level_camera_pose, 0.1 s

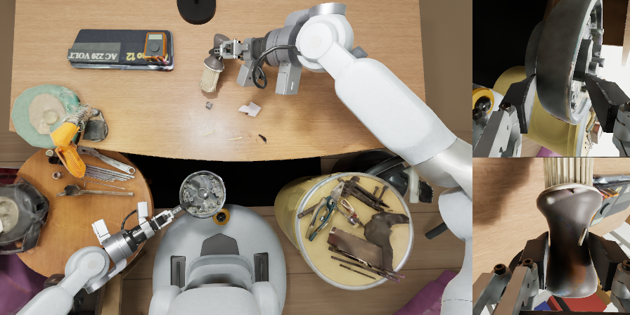R -19 597 313, -67 68 30, -75 -62 -25, 37. L -126 764 -100, 75 46 47, 39 -89 25, 47. Camera 871, 5 100 7, 100 -5 0
R495649328433568530425438475037 L469691225575546547539411525047

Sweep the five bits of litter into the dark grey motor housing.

R491646327436574519427447457000 L472691227578547540542412522003
